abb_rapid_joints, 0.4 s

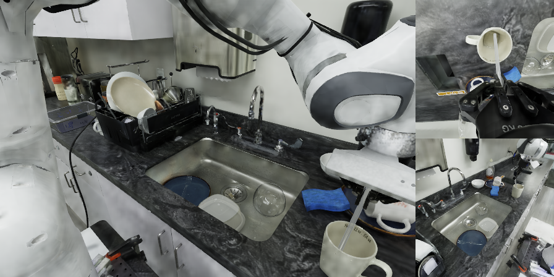R joints -13 8 -30 -121 21 138 -54, 475 -385 172, 26 0 -96, 6 100 2, 10. Camera 1 -376 507, 66 59 -46, 66 -75 -2
MoveAbsJ [-13.1,8.1,-29.5,-120.7,21.3,137.5,-53.8], vmax, fine, tool0;
g_MoveTo 9.8;

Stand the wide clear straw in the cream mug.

MoveAbsJ [-13.5,9.9,-29.3,-119.7,22.3,138.8,-55.1], vmax, fine, tool0;
g_MoveTo 0.2;
